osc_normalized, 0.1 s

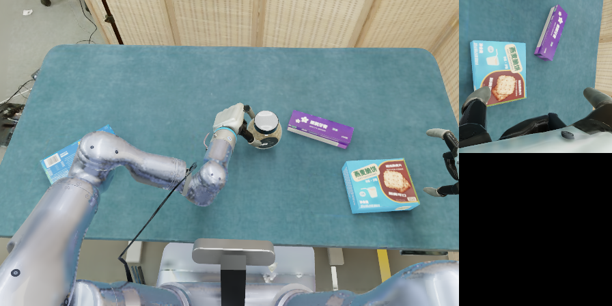R 308 -400 252, 52 35 -78, 82 7 57, 104, tips 1 72 132, -8 165 132, -17 81 89, -32 82 77, -48 76 69. L 469 -44 94, 10 -81 -58, 99 16 -5, 71, tips 14 81 129, 28 145 142, 39 79 103, 47 79 80, 66 76 77. Camera 7 -4 849, 46 3 -89, 4 -100 -1

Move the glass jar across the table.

[0.000, 0.000, 0.000, 0.000, 0.000, 0.000, -1.00, 0.000, 0.000, 0.000, 0.000, 0.000, 0.000, 0.000, 0.000, 0.000, 0.000, 0.000, 0.000, 0.000, 0.000, 0.000, -0.002, -0.036, -0.015, 0.012, 0.005, -0.050, 0.53, 0.000, 0.000, 0.000, 0.000, 0.000, 0.000, 0.000, 0.000, 0.000, 0.000, 0.000, 0.000, 0.000, 0.000, 0.000]
